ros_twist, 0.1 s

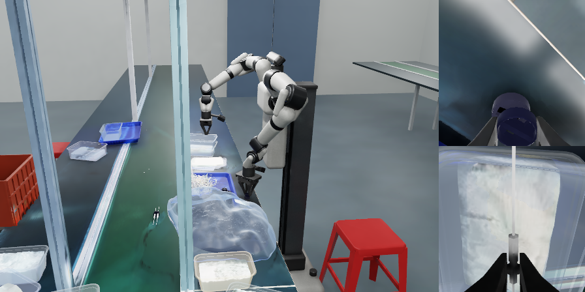R 300 -333 135, -1 0 -100, 17 98 0, 7. L 154 242 30, 1 0 -100, -70 71 -1, 24. Camera 449 1797 833, -10 -93 -34, -99 10 0

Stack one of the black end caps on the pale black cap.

right_twist: {linear: {x: 0.061, y: -0.042, z: -0.035}, angular: {x: 0.02, y: 0.01, z: -0.03}}
right_gripper: {position: 0.002}
left_twist: {linear: {x: -0.020, y: -0.001, z: -0.005}, angular: {x: -0.01, y: 0.08, z: 0.02}}
left_gripper: {position: 0.017}
